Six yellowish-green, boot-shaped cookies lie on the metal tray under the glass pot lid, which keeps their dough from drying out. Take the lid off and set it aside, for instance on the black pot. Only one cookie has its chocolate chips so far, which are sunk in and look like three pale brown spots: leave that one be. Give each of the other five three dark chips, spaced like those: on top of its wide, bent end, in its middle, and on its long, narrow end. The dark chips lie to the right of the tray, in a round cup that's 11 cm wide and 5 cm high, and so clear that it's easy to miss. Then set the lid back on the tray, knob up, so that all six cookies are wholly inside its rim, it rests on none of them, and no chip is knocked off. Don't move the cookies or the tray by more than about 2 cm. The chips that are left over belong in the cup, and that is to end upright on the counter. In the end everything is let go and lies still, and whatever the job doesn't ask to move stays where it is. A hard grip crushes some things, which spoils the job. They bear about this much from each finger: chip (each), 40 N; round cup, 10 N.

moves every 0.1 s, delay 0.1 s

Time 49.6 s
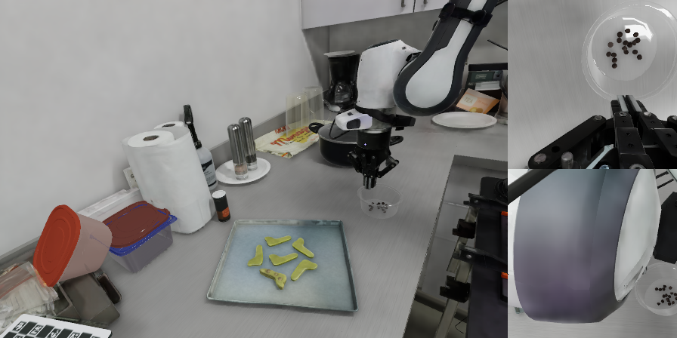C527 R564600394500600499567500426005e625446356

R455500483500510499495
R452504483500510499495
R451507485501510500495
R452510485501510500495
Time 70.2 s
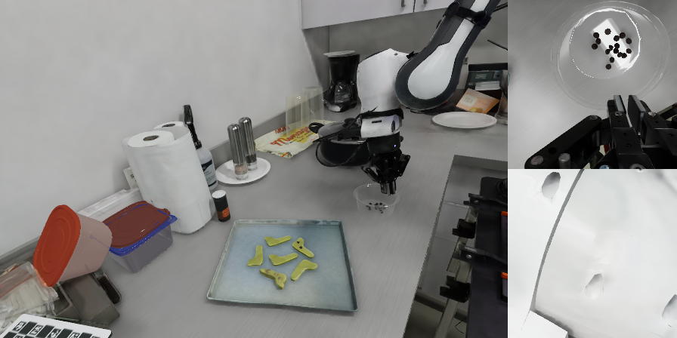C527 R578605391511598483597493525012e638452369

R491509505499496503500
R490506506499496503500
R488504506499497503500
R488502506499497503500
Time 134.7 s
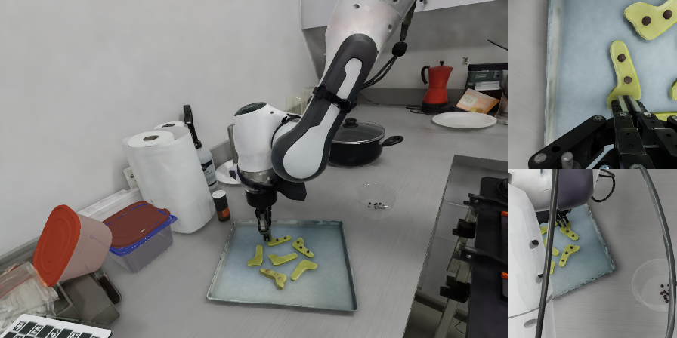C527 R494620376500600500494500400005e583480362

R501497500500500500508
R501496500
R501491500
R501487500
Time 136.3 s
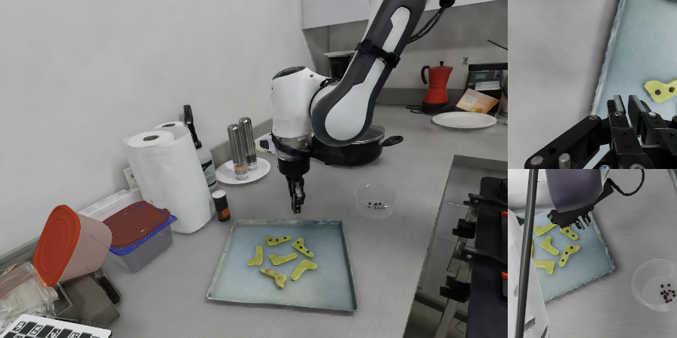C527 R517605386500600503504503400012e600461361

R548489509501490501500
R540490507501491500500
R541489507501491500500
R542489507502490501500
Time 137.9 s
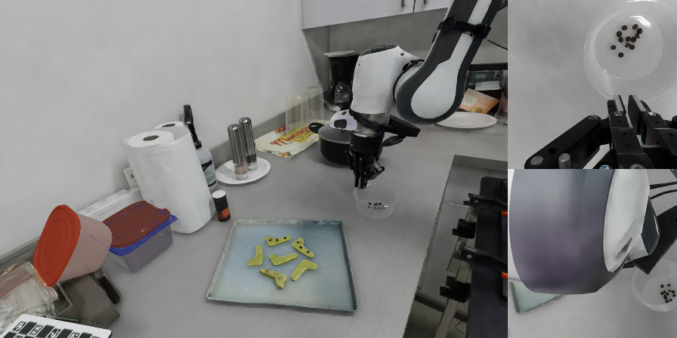C527 R562602399497600507529508404012e621448357

R511504503502495500500
R509508502501496501500
R507510502501497501500
R503511501
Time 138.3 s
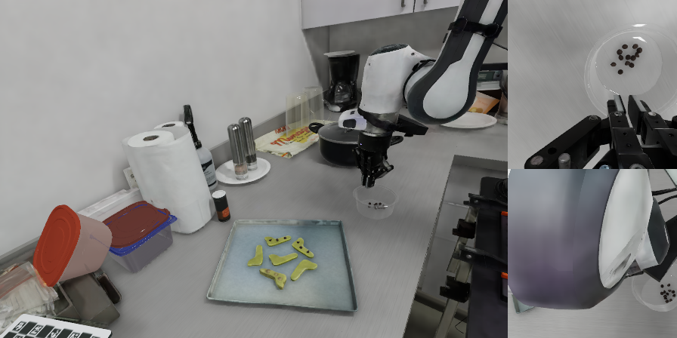C527 R567603401497600509532509406012e623448357

R501511500
R499511500
R499511500
R499510501500499501500
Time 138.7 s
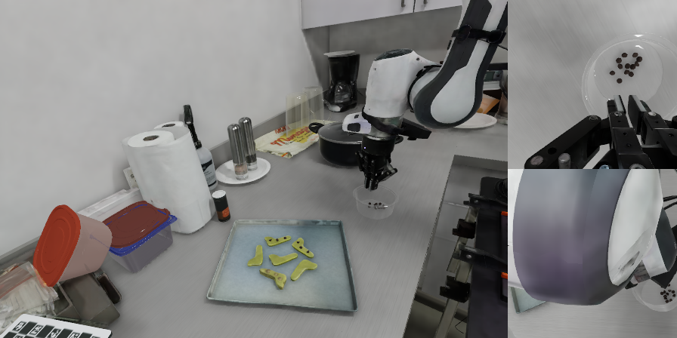C527 R569605401497600509533510406012e622449359

R497507501
R496505501
R495502501
R494501502
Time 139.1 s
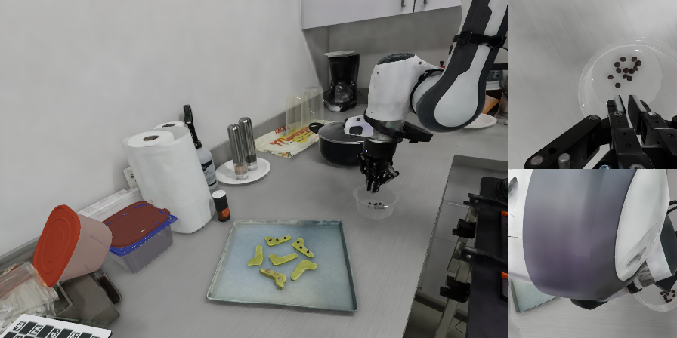C527 R570607401497600509534509406012e622450360

R494501502
R494501502
R495501502
R496502502
R498502501
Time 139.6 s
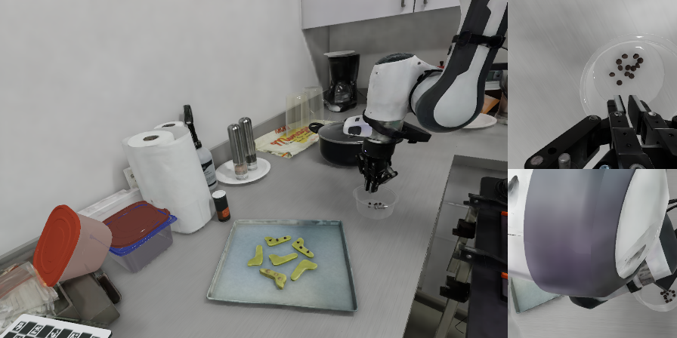C527 R569607401496600509534510406012e621450361

hold
hold
hold
hold
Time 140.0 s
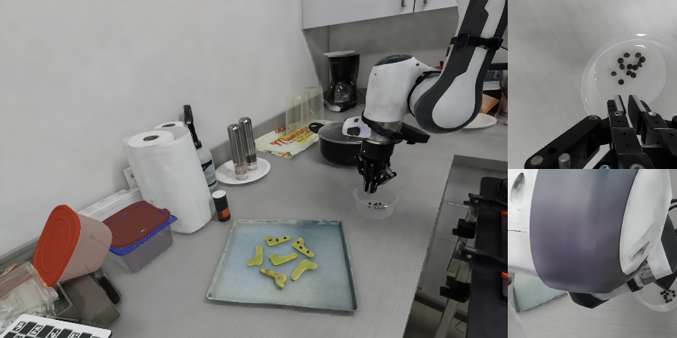C527 R568608401496600509534510406012e621451362

hold
R500506500496499503500
R501512500492499507500
R501519500490499508500
R502524501491499508500
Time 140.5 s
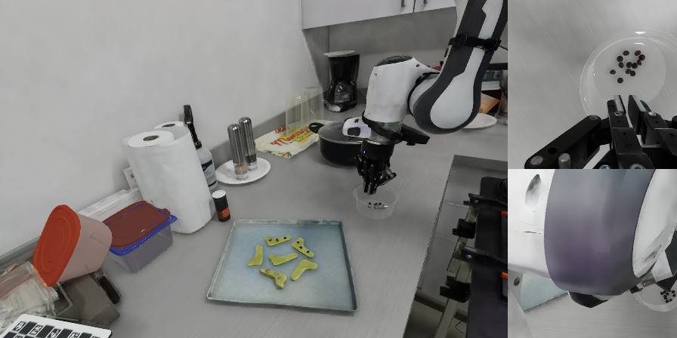C527 R568609401493600505534507406012e622452365

R501520501494499506500
R497519500496499504500
R496515499497498503500
R496511500499498502500
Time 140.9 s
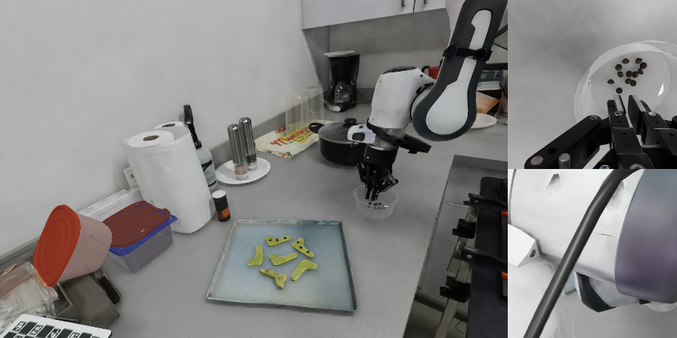C527 R569615401489599500533504406012e624456371

R498510502
R499509502
R499507501
R500506501
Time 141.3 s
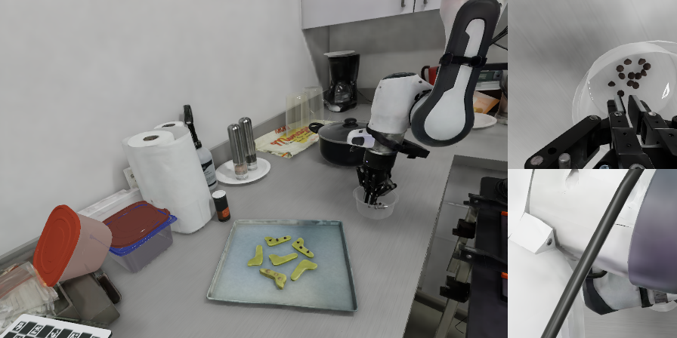C527 R569618401488599500533504406012e623458374

R500506501
R500506502
R500506502
R500505501
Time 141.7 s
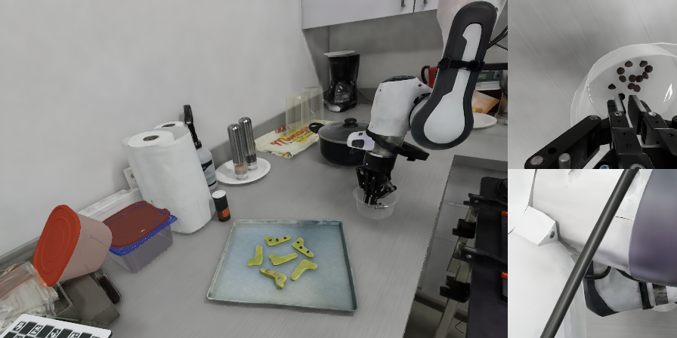C527 R569620401488599500533504406012e621460375

R500504501
R500503501
R500502501
hold
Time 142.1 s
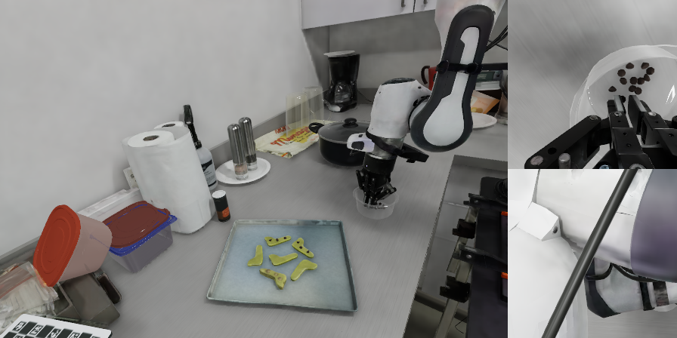C527 R569621401488599500533504406012e620461375

hold
hold
hold
hold
R500500500500499500488
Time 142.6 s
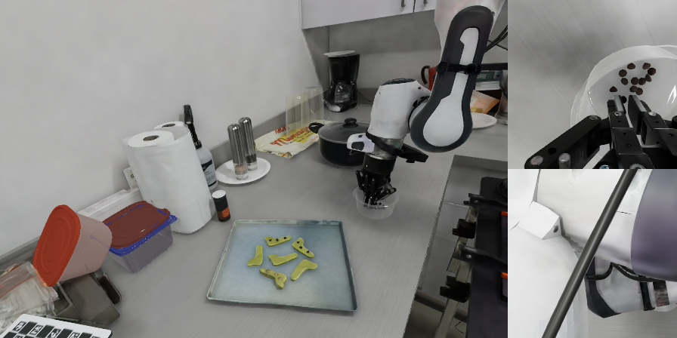C527 R569621401487599500534504406012e620461375

R500500500500500500488
R500500500499500500490
R500500500499500500495
R500500500499500500495
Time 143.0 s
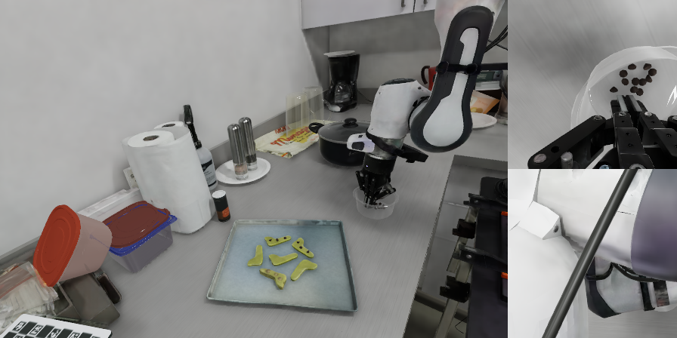C527 R568621401487599500535504406006e620461375

R500500500499501500495
hold
hold
R501498500
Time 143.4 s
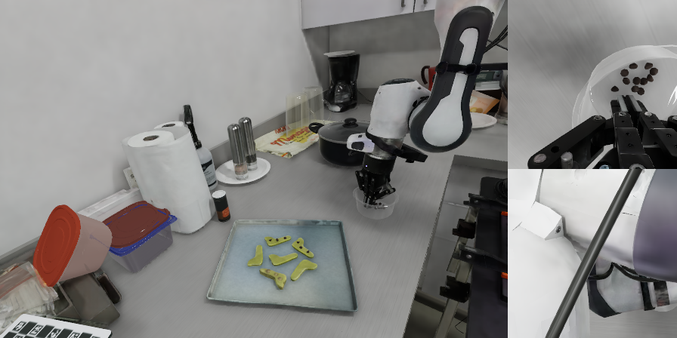C527 R568621401487599500535504406006e621461376

R501496500
R505477499
R510458498
R509438495
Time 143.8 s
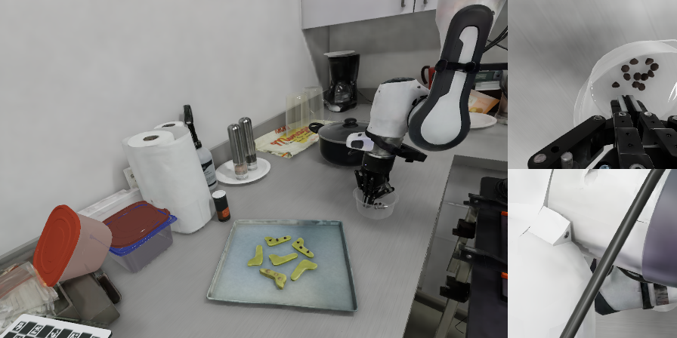C527 R567619401485599498534503406006e624460375

R510423492502499497495
R503438480503497494495
R497460469504494492495
R489481461504493491495
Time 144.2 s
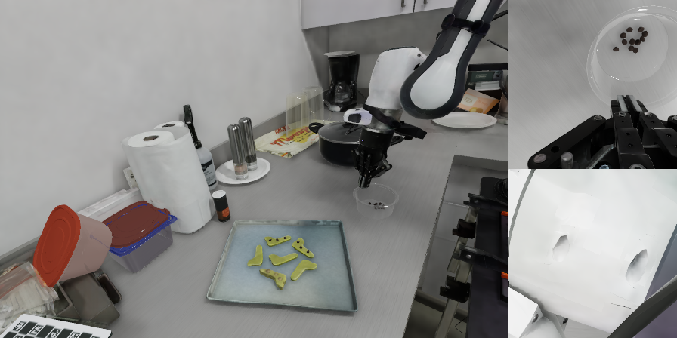C527 R563600399484599497536503407006e633450366

R490491468503495493495
R485496471502497494495
R480499473502497495495
R475500471503497495495
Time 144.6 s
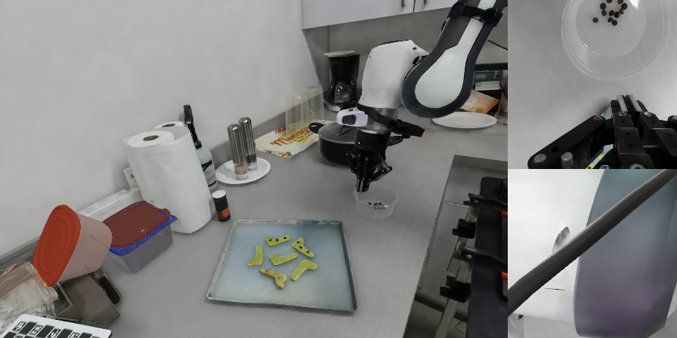C527 R558599389487599497542502409006e630448360

R478500479503497495495
R475502479503497495495
R472503480503497495495
R468506477503496495495
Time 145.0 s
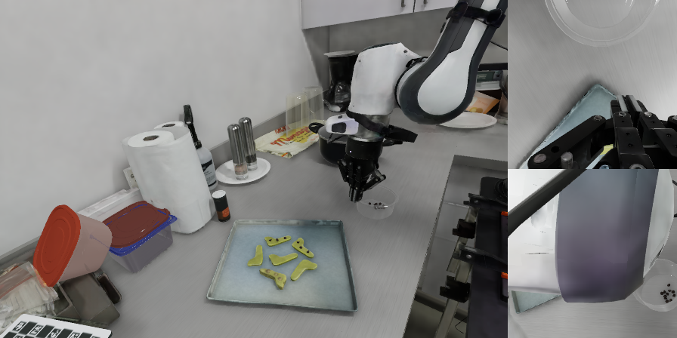C527 R550600380490599497547502412006e624448359

R473506481503497496495
R472507481502497496495
R470508480502497496495
R466508478503496495495
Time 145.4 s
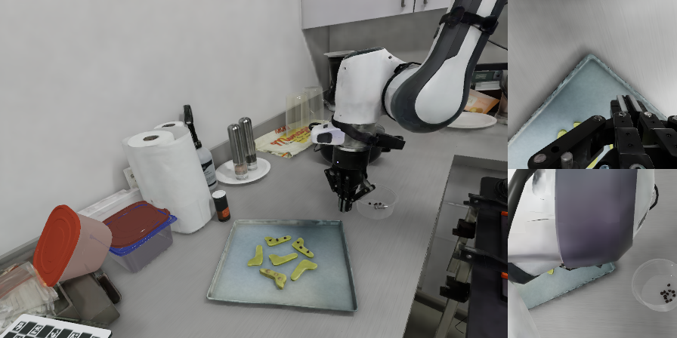C527 R541601373492600497552501414006e618450359

R472507482503497496495
R470508481503497496495
R469508481503497496495
R466509479503497496495
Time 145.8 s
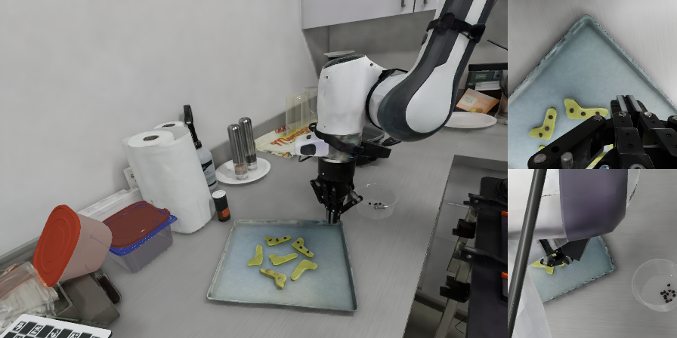C527 R531602364495600497557500418006e611453360

R472508483503498496495
R471513483504497496495
R471518484504497496495
R471520484504497496495
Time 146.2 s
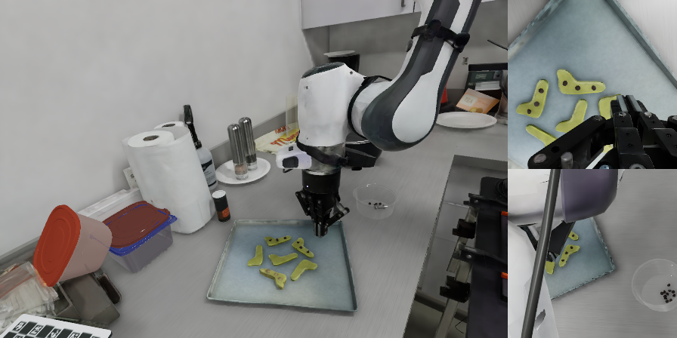C527 R522604357497600497561499421006e605457361

R475519486504498497495
R483522494504499497495
R491524501504500498495
R496524505504501498495
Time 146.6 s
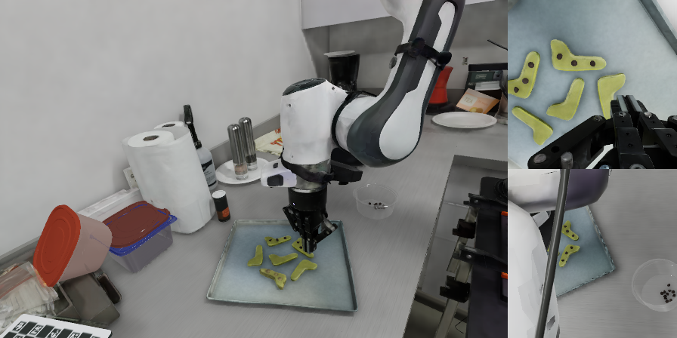C527 R516610352499600496564498423006e598462362

R498522506504502499495
R497518505504502499495
R496515504504502500495
R496513503504501501495
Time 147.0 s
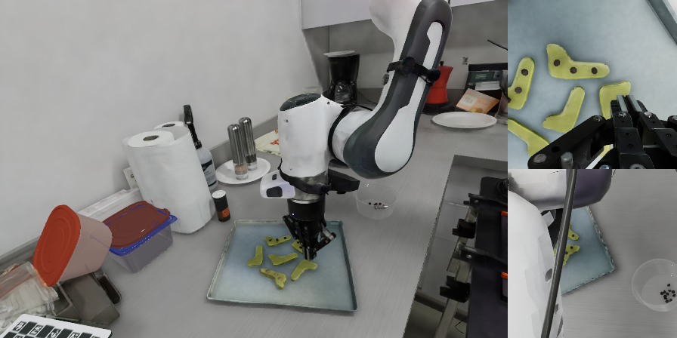C527 R517615352501600496563497423006e595466363

R496512503504501501495
R496512502504501501495
R496511502503502501495
R496508502503502501495
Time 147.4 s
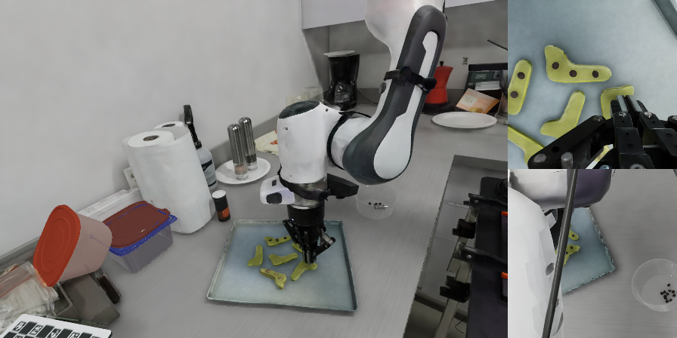C527 R517618352502600497563497423006e594468364

R496505502503502502495
R496503503504501502495
R496503503504501502495
R497502502504501501495
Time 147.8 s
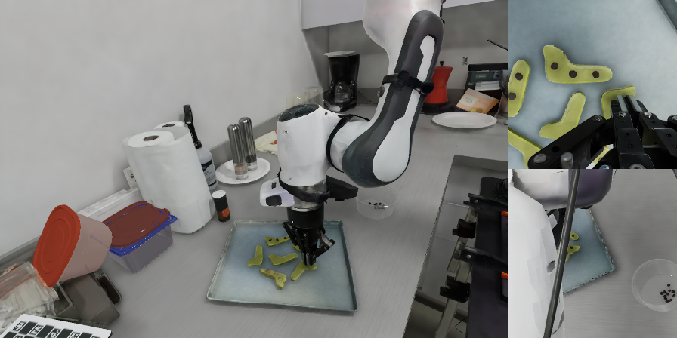C527 R516619353501600497563497423006e593469364

R498502501503501501495
hold
hold
R500499502
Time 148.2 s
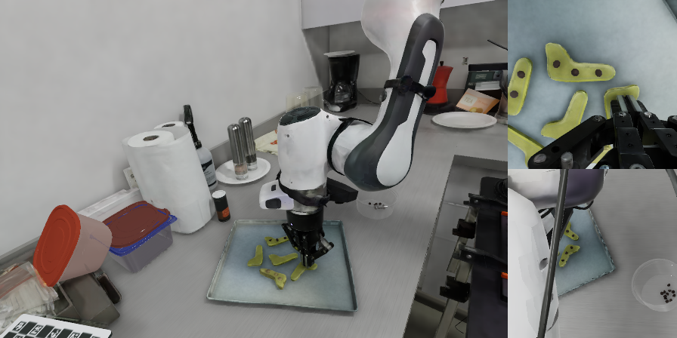C527 R515619353500600500563500422006e592469363

R501499502
R501498501
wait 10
R502500499
R502500499
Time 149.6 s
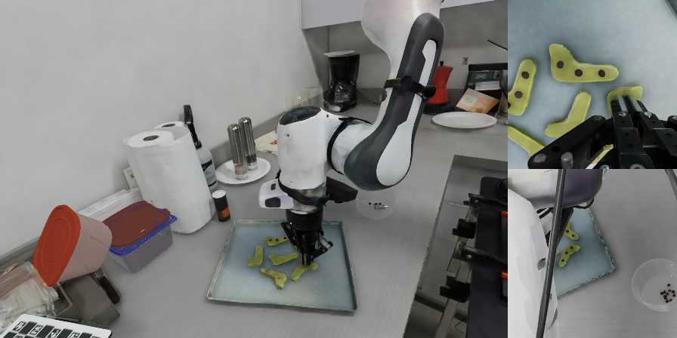C527 R515619353500600500563500422006e592469362

hold
hold
hold
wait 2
R500500500500500500514
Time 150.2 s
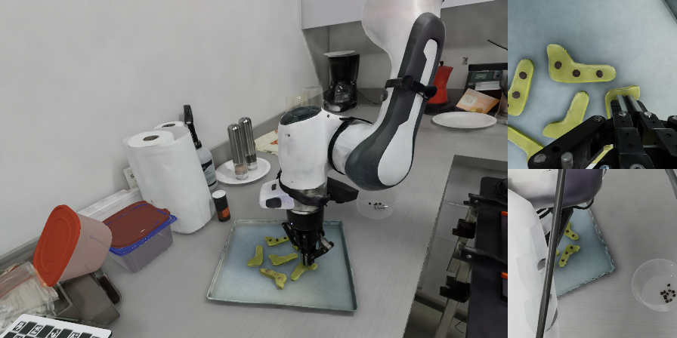C527 R516619353500600500563500422006e592469362

R500500500500500500507
R500499500500500500507
R500497500
R500493500
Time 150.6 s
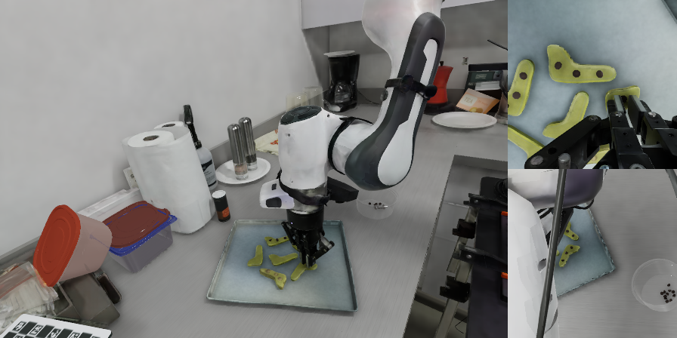C527 R516619353500600500563500422013e592468362

R500489500
R505472504
R509457508
R522459518500494498500
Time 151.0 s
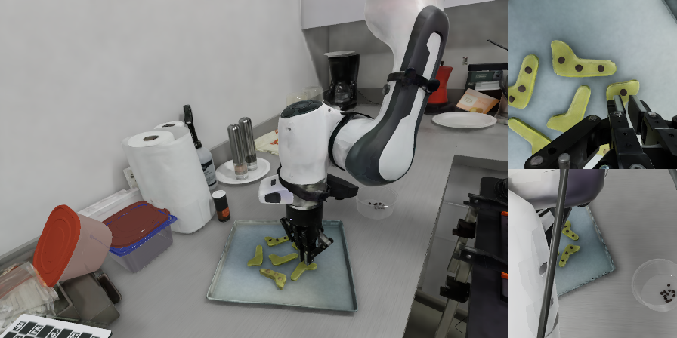C527 R515614353498600499562501422013e596465362

R532466527501489498500
R540476531501485498500
R544486532500485498500
R542491531500485499500
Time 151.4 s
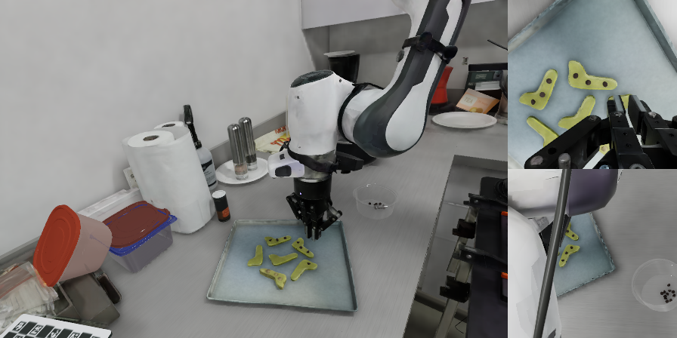C527 R522606361498600501570502428013e604459362

R539493530500485500500
R527494520499488501500
R525493520499488501500
R525492522499487502500
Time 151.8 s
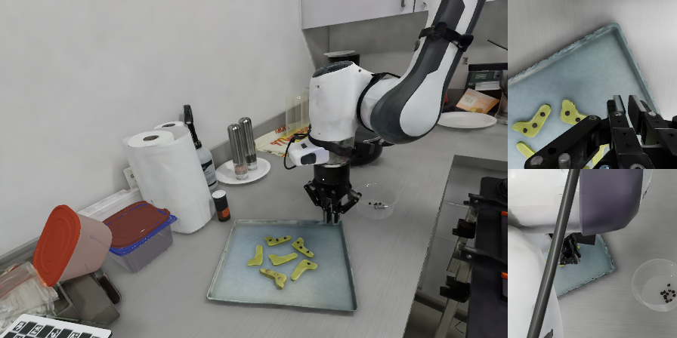C527 R534605370500600501579500438013e612455363

R527491527499485502500
R521492522500489503500
R522492524500489503500
R523492524500487503500
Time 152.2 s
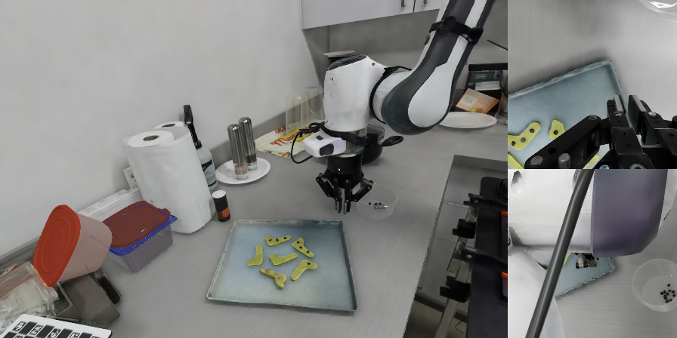C527 R543604378500600501586500448013e618453364

R526491528500485503500
R520492523500489503500
R521492525500489503500
R522492525500488503500
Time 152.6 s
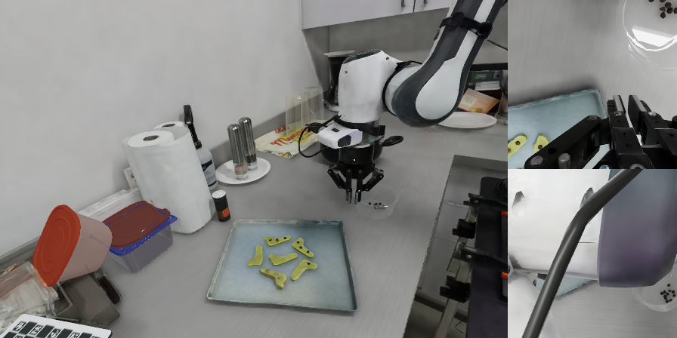C527 R552603385499600501591501459013e624451364

R525491529500486503500
R518492524500489503500
R519492526500488503500
R518492525500487503500
